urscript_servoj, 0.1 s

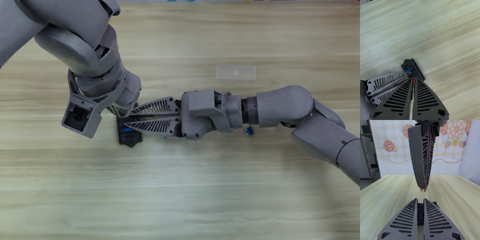R joints -29 -55 -104 -66 70 38 53, 248 -70 50, 18 95 -27, 98 -18 0, 13. L joints -15 -13 123 -32 25 -79 -29, 258 -51 99, 0 0 -100, 56 83 1, 4. Base. Camera 35 -121 786, 25 -7 -96, -19 -98 2
servoj([-0.4989, -0.9579, -1.8220, -1.1477, 1.2178, 0.6692, 0.9203]) # right
rq_move(227) # right
servoj([-0.2635, -0.2267, 2.1549, -0.5649, 0.4374, -1.3718, -0.5125]) # left
rq_move(247) # left
set_base([0.000, 0.000, 0.0000])

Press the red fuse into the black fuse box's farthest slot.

servoj([-0.4944, -0.9616, -1.8257, -1.1557, 1.2087, 0.6640, 0.9112]) # right
rq_move(241) # right
servoj([-0.2910, -0.2901, 2.2426, -0.5518, 0.7379, -1.3781, -0.1079]) # left
rq_move(252) # left
set_base([0.000, 0.000, -0.0006])
